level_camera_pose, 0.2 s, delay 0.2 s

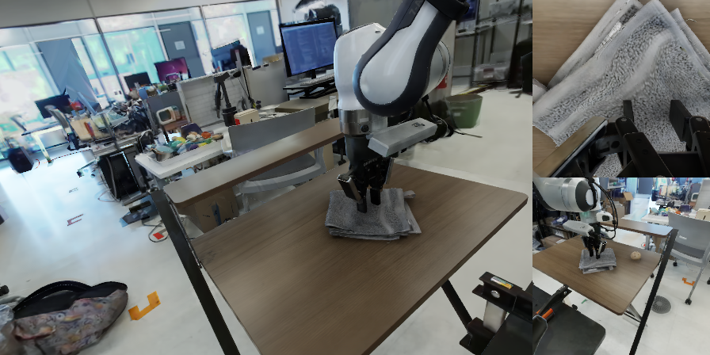R 160 341 526, 0 100 -4, -86 -2 -52, 40. Camera 381, -8 40 91, 98 20 0
R540585381500600496414498448040

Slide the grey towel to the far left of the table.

R525588382500600500415500448040
